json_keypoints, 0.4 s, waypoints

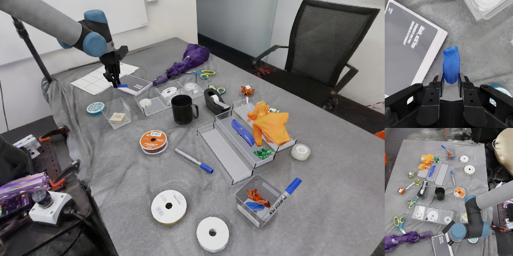R 483 224 85, -1 0 -100, -66 -75 1, 21. Camera 273 -730 604, 40 62 -68, 81 -58 -6
{"arm": {"points": [484.3, 224.0, 204.6, 496.8, 239.4, 84.4, 469.3, 208.5, 84.7]}}

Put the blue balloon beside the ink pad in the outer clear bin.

{"arm": {"points": [424.7, 88.3, 250.2, 430.9, 95.6, 130.1, 417.0, 81.2, 130.2]}}
